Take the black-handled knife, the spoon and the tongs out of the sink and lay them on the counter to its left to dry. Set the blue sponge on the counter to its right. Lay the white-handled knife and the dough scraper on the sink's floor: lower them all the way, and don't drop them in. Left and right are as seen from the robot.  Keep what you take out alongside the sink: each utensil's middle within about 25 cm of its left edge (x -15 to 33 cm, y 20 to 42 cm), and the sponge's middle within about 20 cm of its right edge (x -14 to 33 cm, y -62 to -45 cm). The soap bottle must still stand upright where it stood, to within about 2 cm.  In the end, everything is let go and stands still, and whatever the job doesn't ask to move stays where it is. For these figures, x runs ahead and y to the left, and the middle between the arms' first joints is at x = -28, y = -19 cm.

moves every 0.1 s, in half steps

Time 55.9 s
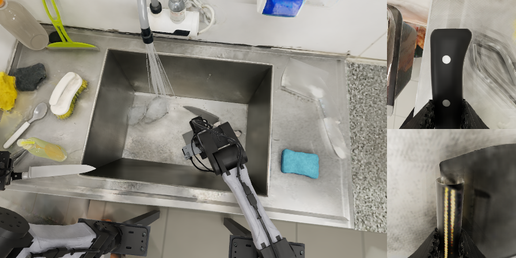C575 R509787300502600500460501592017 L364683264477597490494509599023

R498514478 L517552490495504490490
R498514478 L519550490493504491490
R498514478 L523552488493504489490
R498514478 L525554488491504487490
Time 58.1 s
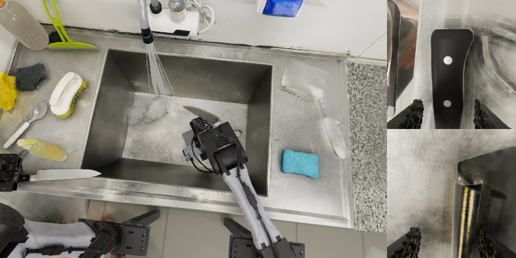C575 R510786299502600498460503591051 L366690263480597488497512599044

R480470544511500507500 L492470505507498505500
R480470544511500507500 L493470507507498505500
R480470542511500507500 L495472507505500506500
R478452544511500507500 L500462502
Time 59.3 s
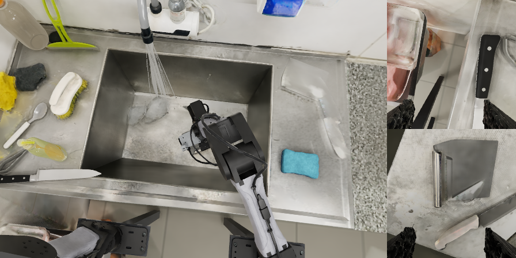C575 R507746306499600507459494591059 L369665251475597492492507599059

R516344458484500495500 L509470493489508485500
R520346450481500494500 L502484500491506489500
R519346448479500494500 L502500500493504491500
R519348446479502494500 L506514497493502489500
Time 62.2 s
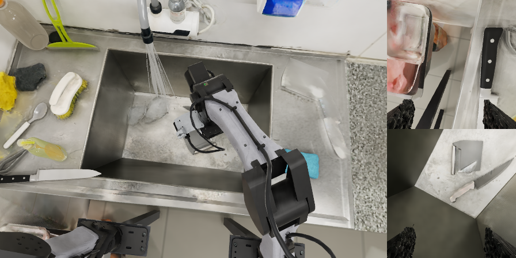C575 R508685301501600499459501591059 L369662250480597488496511599059

hold
hold
hold
hold
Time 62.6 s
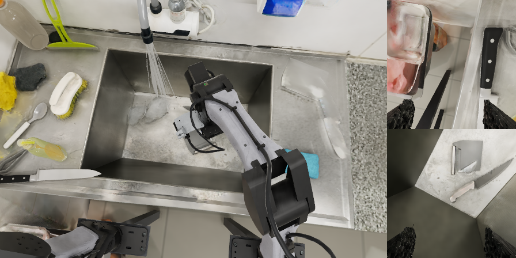C575 R508685301501600499459501591059 L369662250480597488496511599059

hold
hold
hold
hold
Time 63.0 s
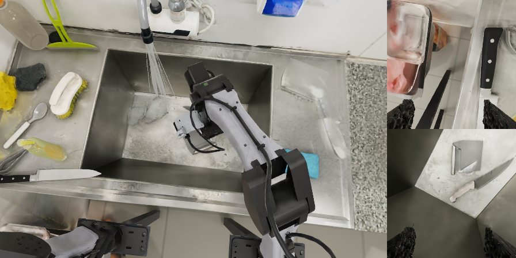C575 R508685301501600499459501591059 L369662250480597488496511599059

done
